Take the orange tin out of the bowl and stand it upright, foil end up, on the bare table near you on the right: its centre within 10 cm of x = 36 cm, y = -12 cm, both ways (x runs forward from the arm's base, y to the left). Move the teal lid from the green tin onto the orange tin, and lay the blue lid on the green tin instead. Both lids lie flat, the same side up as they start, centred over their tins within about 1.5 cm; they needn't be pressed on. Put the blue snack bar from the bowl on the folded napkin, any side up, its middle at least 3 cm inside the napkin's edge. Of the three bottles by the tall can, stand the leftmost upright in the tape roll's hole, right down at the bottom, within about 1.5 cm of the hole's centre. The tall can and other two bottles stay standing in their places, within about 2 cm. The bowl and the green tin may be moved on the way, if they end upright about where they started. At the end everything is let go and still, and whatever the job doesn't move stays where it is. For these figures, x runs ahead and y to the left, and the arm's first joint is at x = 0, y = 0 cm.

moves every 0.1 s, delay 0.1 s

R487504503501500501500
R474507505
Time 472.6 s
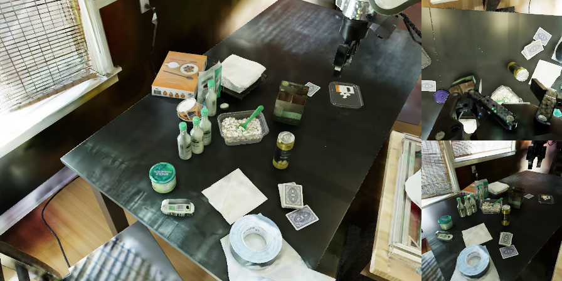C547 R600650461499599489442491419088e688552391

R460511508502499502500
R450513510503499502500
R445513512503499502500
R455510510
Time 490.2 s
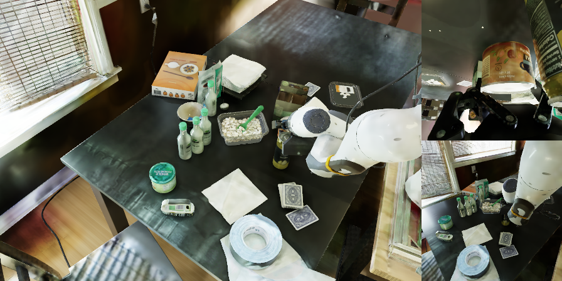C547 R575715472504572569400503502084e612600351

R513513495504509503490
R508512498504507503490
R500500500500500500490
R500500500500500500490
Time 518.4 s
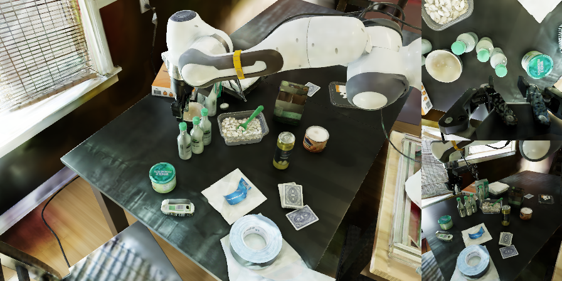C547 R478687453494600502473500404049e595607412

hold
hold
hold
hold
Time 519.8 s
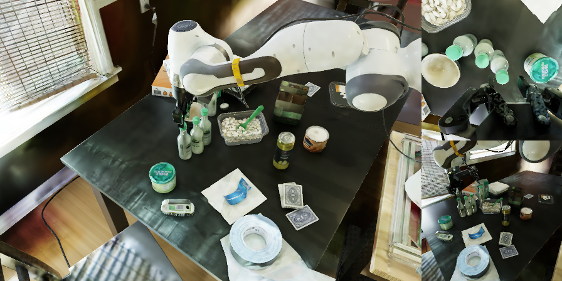C547 R478694453494600502472500404049e594608412

R494515503
R494514502
R493515502
R493515502
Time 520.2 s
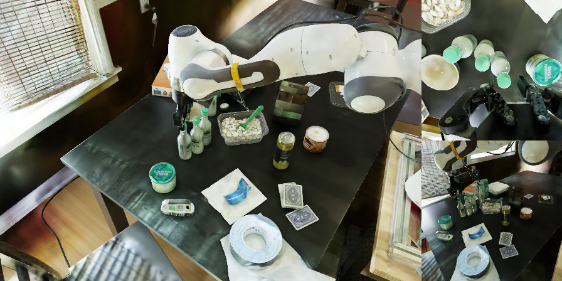C547 R478697453494600502472500404049e594610412

R493516502
R493513502
R493510502
R493507502
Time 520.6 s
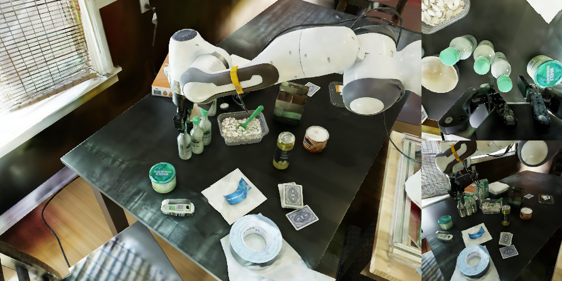C547 R478700453494600502472501404049e593611412

R493506502
R493506502
R493506502500500501460
R493505502500500501460
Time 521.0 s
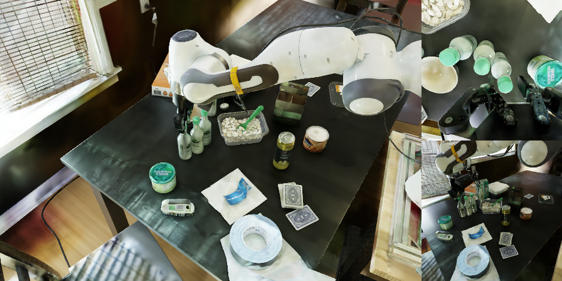C547 R478701454494600502472501404047e593611412

R493503501499500501460
R494500500499500501463
R497499499499500500472
R499499498499500499473
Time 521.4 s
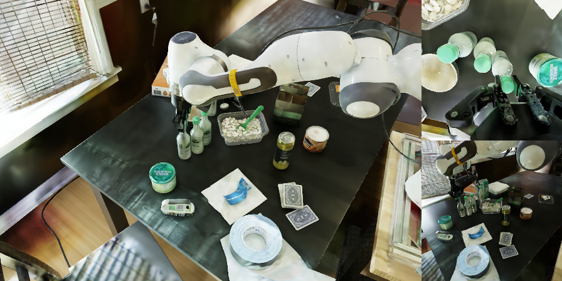C547 R476702454493600503472501404026e593614413

R501499498499500499474
R502499498499500499474
R502499498
R502499498
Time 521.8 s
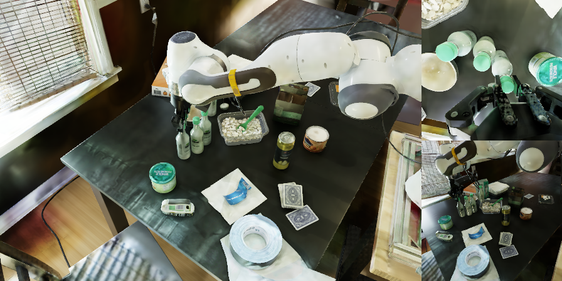C547 R476702454493600502472500404026e593615413

R502499498
R502499499
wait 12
R501487500
R501475500
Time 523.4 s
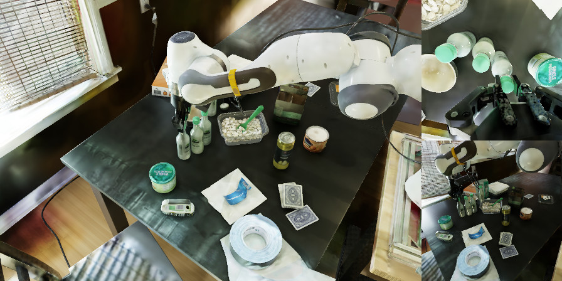C547 R476702454494600502472500404026e593615413

R500459500
R499445500
R504436493
R509433486
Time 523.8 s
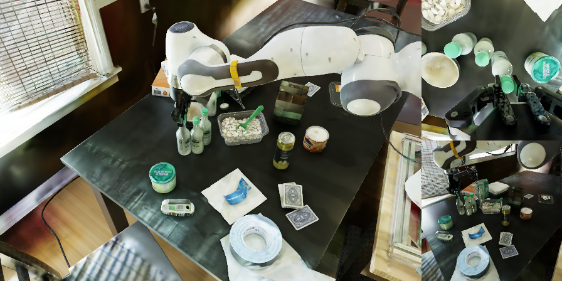C547 R477693453494600501473500404026e594611413

R517450474
R526469465
R532486459
R526496471
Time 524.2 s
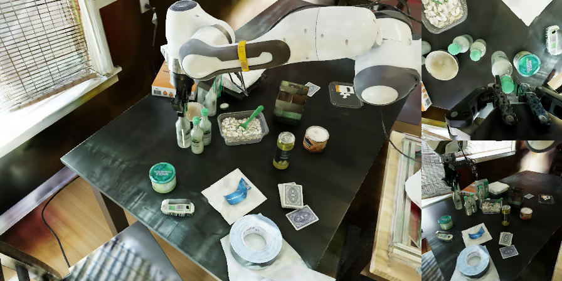C547 R479678446494600500473498404026e597599408

R527499472
R528498472503501501490
R530496468503501502490
R524494475503500502490
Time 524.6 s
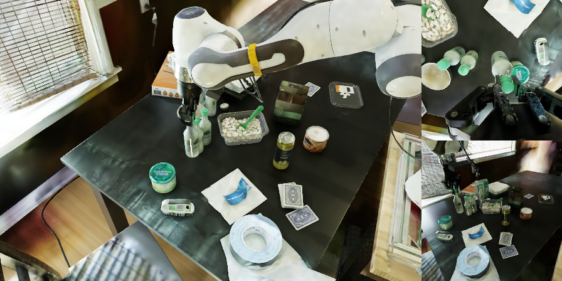C547 R486678436496600500473498404026e602589401

R524493472503500503490
R525493470503500503490
R527494466503500503490
R521494474503500503490
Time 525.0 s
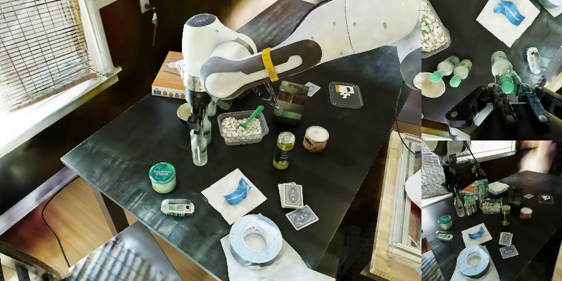C547 R493678427496600500472499404026e607581395

R522494472503500503490
R522494471503500503490
R525494467503500503490
R518494474503500504490e525477497
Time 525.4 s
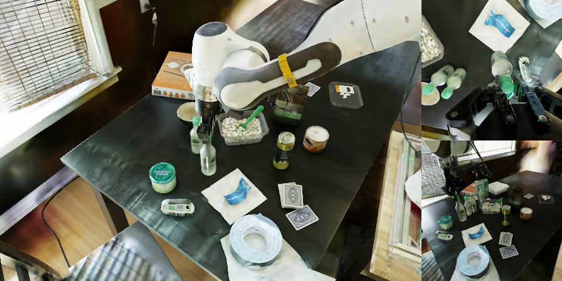C547 R500678417497600500472499404026e613574392

R519493472503499504490e526477498
R519493470502499504490
R522493464502499504490
R515493471502499504490
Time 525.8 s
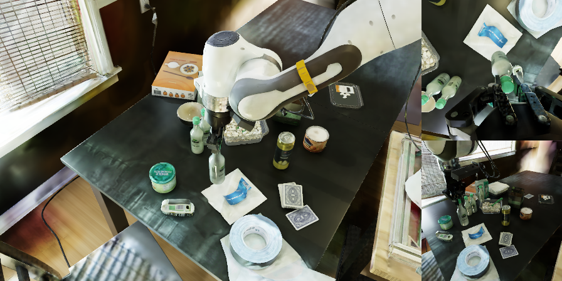C547 R508678407498600500471500404026e620569389

R516493469502499505490
R517494467502499505490
R520494463502499505490
R515494471502499505490
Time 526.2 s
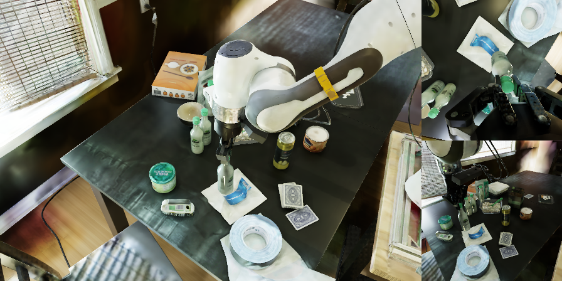C547 R514679398498600500471500404026e625565388

R515494469502499505490
R516495468502499505490
R519496463502499505490
R513495471502499505490
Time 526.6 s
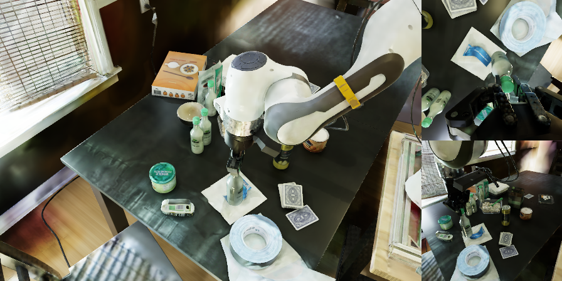C547 R520680388498600501471500404026e630562386

R513496469502498505490
R514497468502499505490
R515498465501499505490
R511497470501499506490
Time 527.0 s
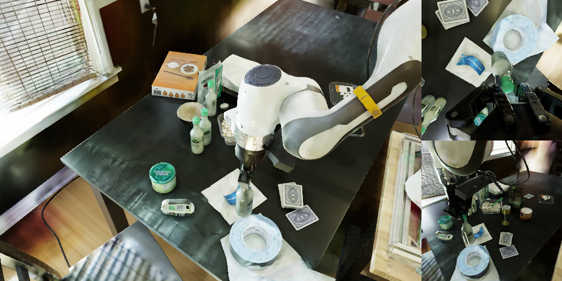C547 R526681380499600501471501404026e633560386

R509498473501498506490
R506498478501498506490
R505498481501499505490
R503497482501499505490
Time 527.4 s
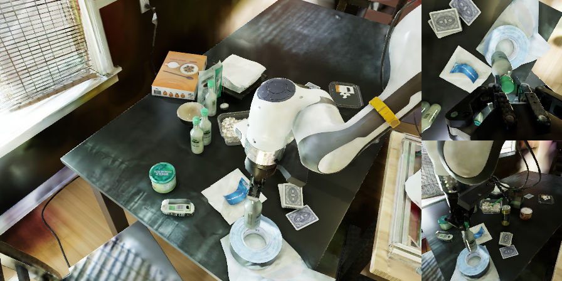C547 R531684373498600501471500404026e636559385

R501496484501499506490
R499495486501498506490
R498494487501498506490
R497494488501498506490
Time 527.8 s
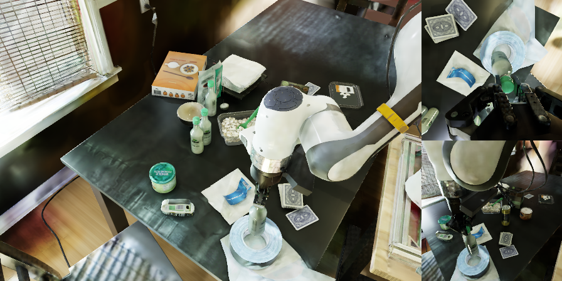C547 R534685369498600501471500404026e637559384

R497493488501499506490
R497494488501499505490
R496493490501498505490
R494492492501498505490
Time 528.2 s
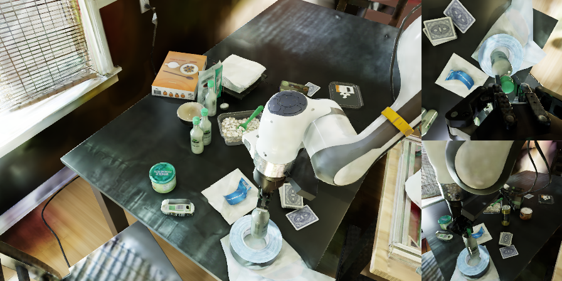C547 R535686367498600501471501404026e637559384

R492491494501498506490
R492491495501499506490
R492491495501499506490
R492491495501498505490
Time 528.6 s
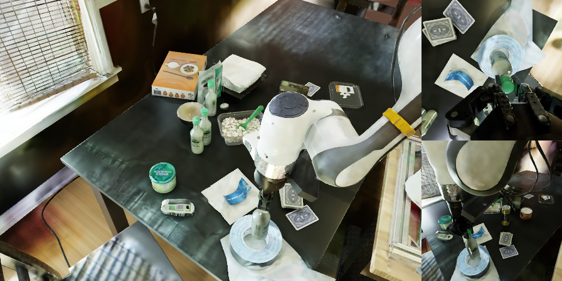C547 R535686366498600501471501404026e637558384

R494492495501498504490
R496495497
R498498499
hold
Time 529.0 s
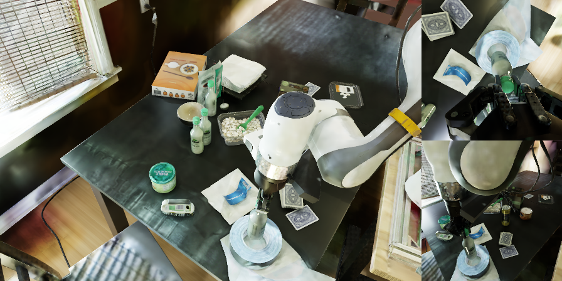C547 R534684365494600502473500404026e638558384

R499501502
R499501501
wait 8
R501512498
R502523496
R502532497
R501536498
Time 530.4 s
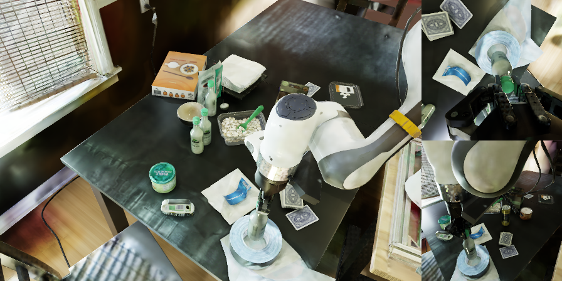C547 R534686365494600503473501404026e638558384

R500534499
R499524498
R498520498
R498516498
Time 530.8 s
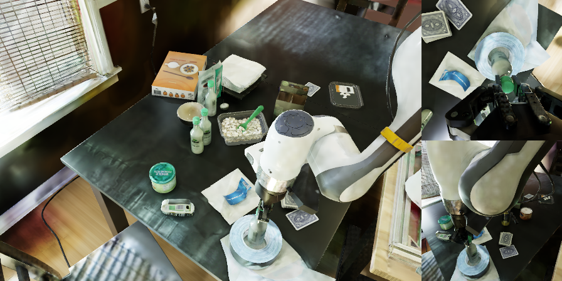C547 R535694365494600504473502404026e634561381

R498515498
R498514498
R499514498
R499514498
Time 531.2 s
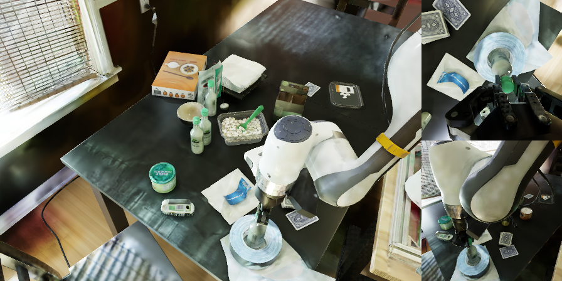C547 R535698365494600504472502404026e632562380

R499514499
R499512499
R499509499
R498507499
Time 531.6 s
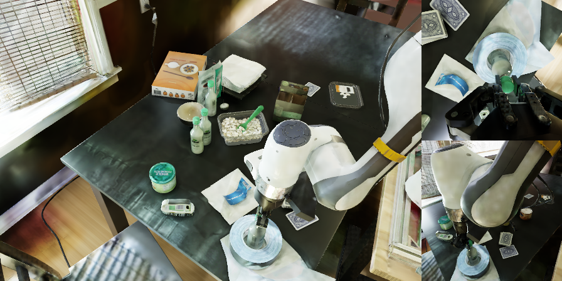C547 R535700364494600504472502404026e631563379

R498505499
R498504499
R498504499498499500528
R499504499498499500528
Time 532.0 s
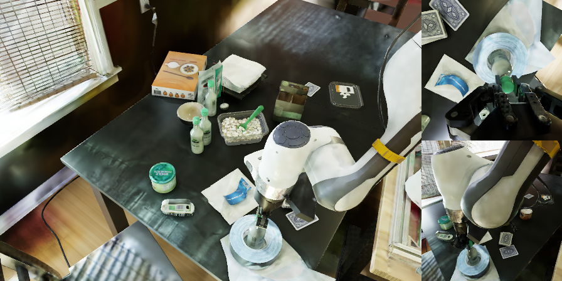C547 R535701364494600504472502404026e630563379

R499504499498500500528
R500504500499500500520
R500504500500500500512
R501503500
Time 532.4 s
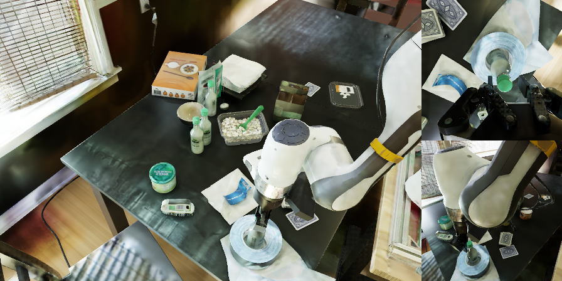C547 R534701364493600502472500404053e630563379

R501502500
hold
hold
hold
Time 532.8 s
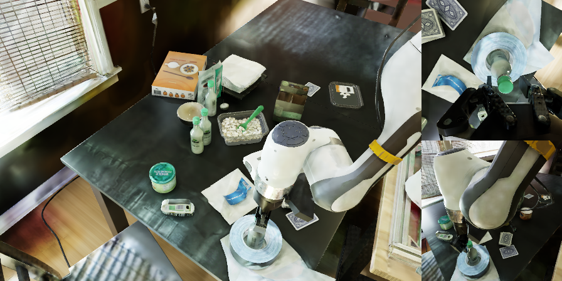C547 R535702364493600502472500404054e630564379

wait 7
R500486500500500500534
R500473500500500500534
R498458503500500500531
R497447507501500499523
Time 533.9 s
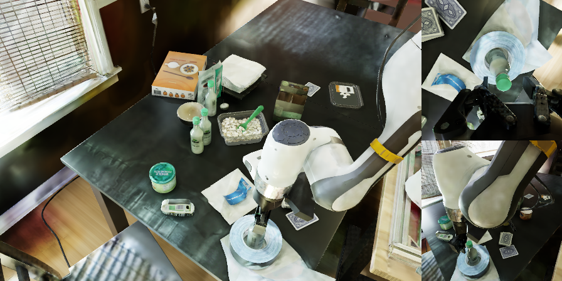C547 R534700364492600501473499404070e631563379

R489456518501500499514
R480470527501499499505
R477485531
R472498535502497498500
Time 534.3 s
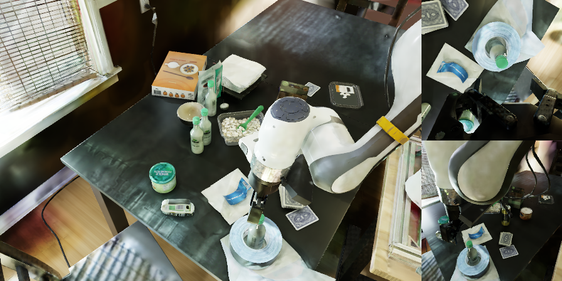C547 R528687368490599501473498404088e634560383

R468506536502497499500
R465511535502497499500
R462514535502497499500
R460515534501496499500
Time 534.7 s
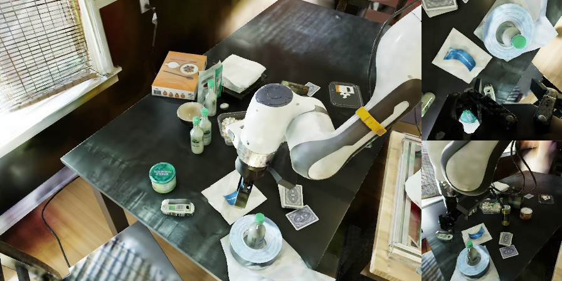C547 R521688377488599502475499403088e630562384

R459515533501496499500
R458516532501496499500
R458517531501497499500
R459518529500497499500
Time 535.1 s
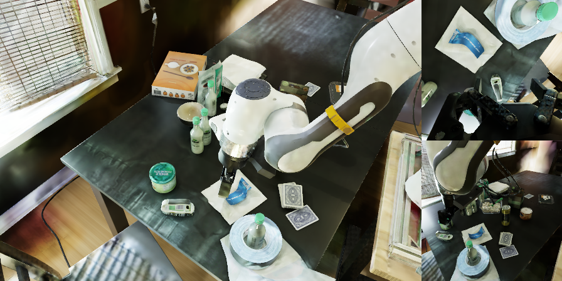C547 R510691387486599503478500402088e622568384

R460519529500497499500
R460519529499496499500
R460519529499496499500
R460520530499496499500
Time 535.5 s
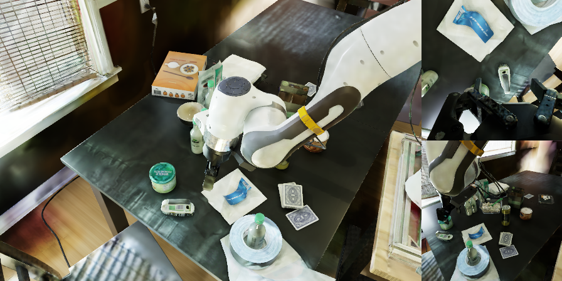C547 R499696396484599504481501402088e613575386

R460520530499496499500
R461521529499496499500
R461522529499496499500
R460523528499496499500
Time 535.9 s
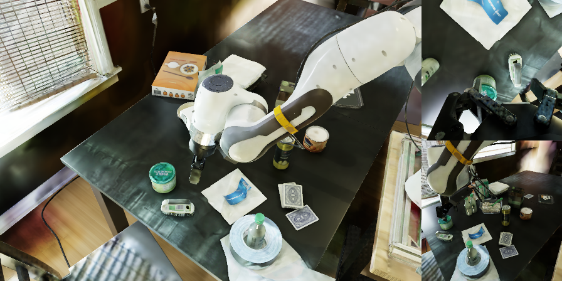C547 R489700405483598504484501401088e606584389

R462522527499497499500
R470517520499497499500e479536520
R474515516e482533519
R478513514499498499500
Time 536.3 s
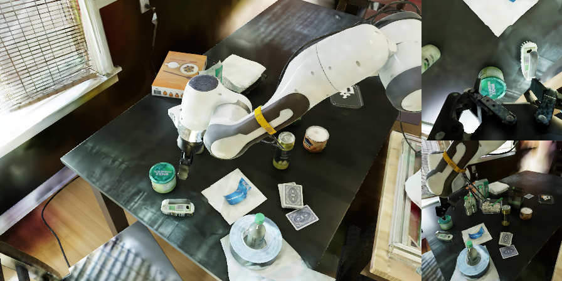C547 R480706413481598504486501401088e599593393

R480511515
R483510515
R486509514500497498500
R488508512500497498500
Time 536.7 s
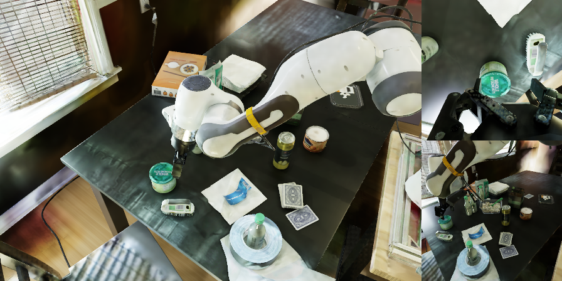C547 R475708416480598503486500401088e596599396

R490507511500498498500
R491506511
R491506510500498498500
R492506510500498498500
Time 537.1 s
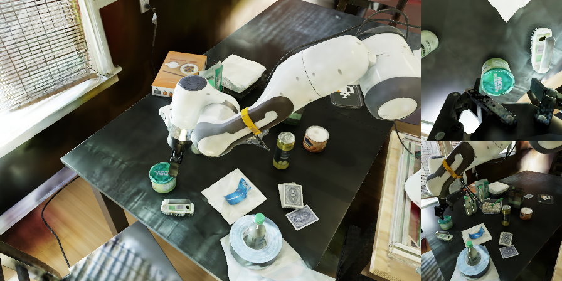C547 R472710418479598503487500401088e595603398

R495505508500498497500
R497504507500498497500
R498503505500498497500
R499502505
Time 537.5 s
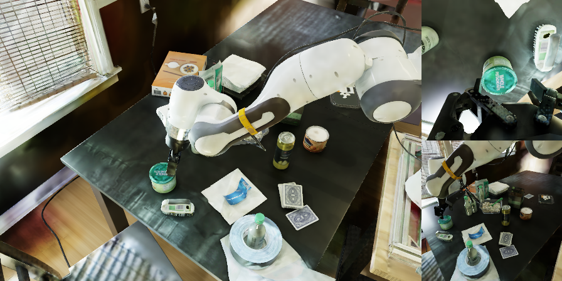C547 R470711419479598503488500401088e594605399

R500502505
R501502505
R501501505
R500501503
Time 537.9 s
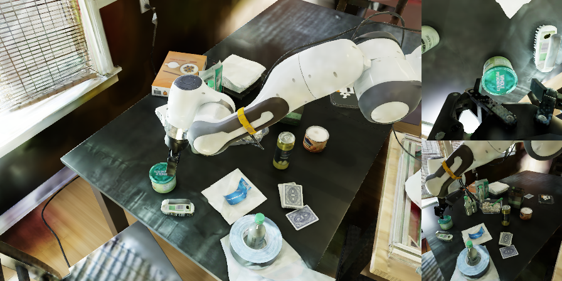C547 R470711420481598502489500401088e594606399

hold
hold
hold
hold
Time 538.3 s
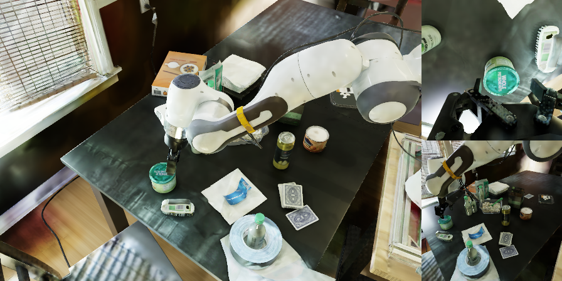C547 R470711420482598502489500401088e593607400

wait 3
R500512500
R499525500
R498535500
R496538500
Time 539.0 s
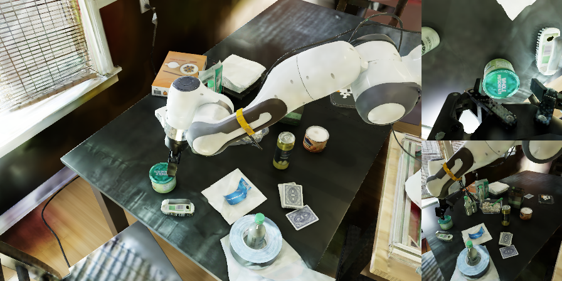C547 R471714420483599502490500401088e593609400

R493534501
R489527501500501504500
R487521502500501504500
R487513502499502504500
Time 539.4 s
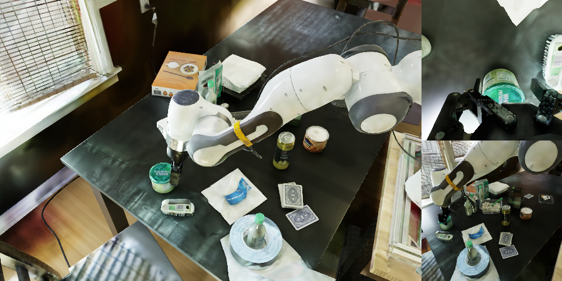C547 R472726420485599503491501400088e591616401

R485506502499502504500
R484501502499502504500
R484499502499502503500
R484499501499502502500
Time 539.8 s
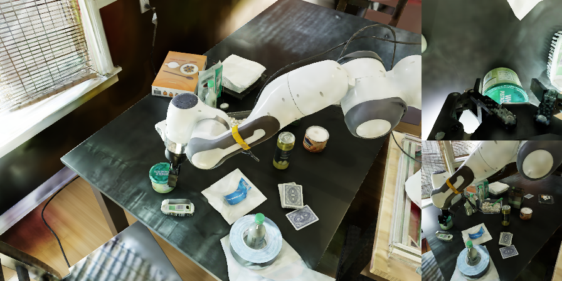C547 R469727420483599503491501400088e590620401

R485500500
R486501500
R489501501
R492502501
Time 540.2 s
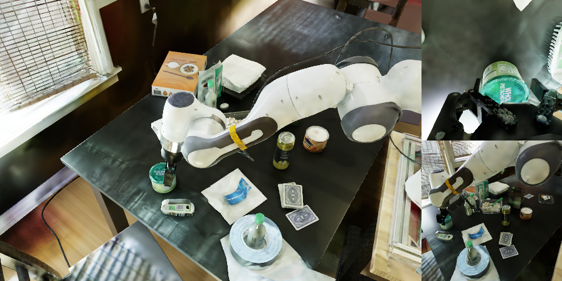C547 R466726420482598502491501400088e590625402

R494502501
R496501500
R497501499
R498500499
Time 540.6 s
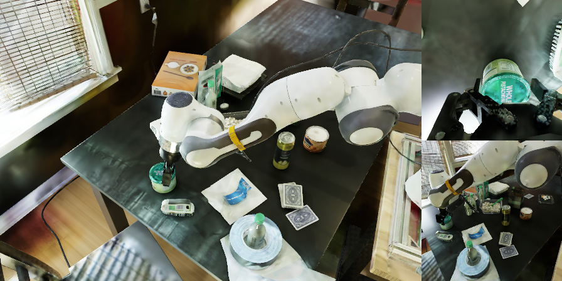C547 R465727421482598502491501400088e590627403

hold
hold
hold
hold
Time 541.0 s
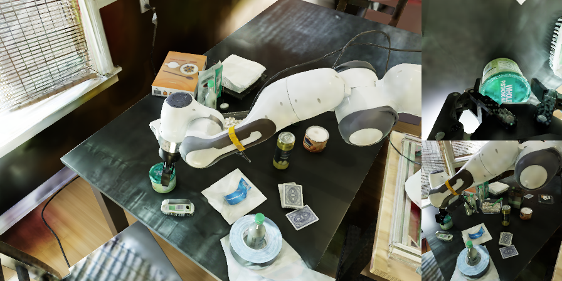C547 R464727421482598502489500401088e590627403

hold
R500500500500500500460
R500500500500500500460
R500501499500500500460
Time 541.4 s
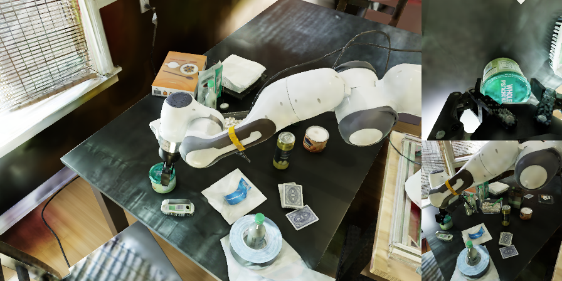C547 R464726421482598502489500401086e590628403

R500501499500500500460
R500501500500500500460
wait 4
R501489500
R501478500
R511467503500501500490
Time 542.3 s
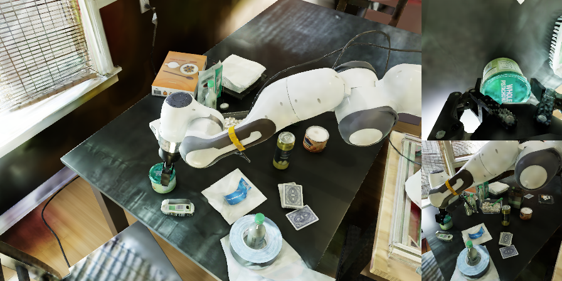C547 R464726421481598502489500401086e590626403

R522457507500503500490
R542449512500506499490
R560445516500509499490
R556457511500508499490
